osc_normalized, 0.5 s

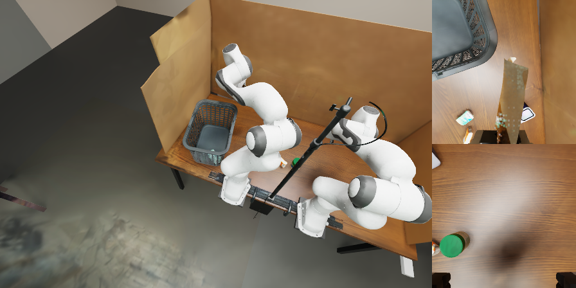R 331 -249 343, 0 -3 -100, 2 -100 3, 78. L 391 387 513, 24 -27 -93, 94 -16 29, 6. Camera -515 193 1300, 50 20 -84, 37 -93 0

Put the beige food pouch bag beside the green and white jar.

[0.000, 0.000, 0.000, 0.000, 0.000, 0.000, -0.99, 0.139, -0.323, -0.142, -0.091, -0.105, -0.190, 0.88]
